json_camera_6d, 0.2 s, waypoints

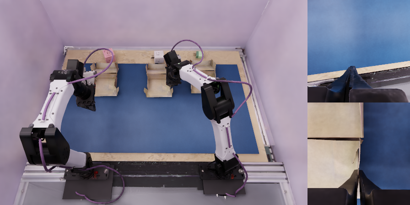R 94 -103 1110, -6 2 100, 100 3 6, 2. L -271 23 900, 17 30 94, 99 -7 -15, 0. Camera 959, 0 -48 -88
{"right": {"position": [0.094, -0.103, 1.110], "rotation": [0.028, -0.999, 0.022, 0.998, 0.029, 0.062], "gripper": 0.002}, "left": {"position": [-0.271, 0.023, 0.900], "rotation": [-0.018, -0.953, 0.303, 0.986, -0.067, -0.155], "gripper": 0.000}}

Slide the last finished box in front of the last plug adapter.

{"right": {"position": [0.092, -0.108, 1.108], "rotation": [0.030, -1.000, -0.002, 0.998, 0.029, 0.062], "gripper": 0.000}, "left": {"position": [-0.271, 0.023, 0.900], "rotation": [-0.018, -0.953, 0.303, 0.986, -0.067, -0.153], "gripper": 0.000}}
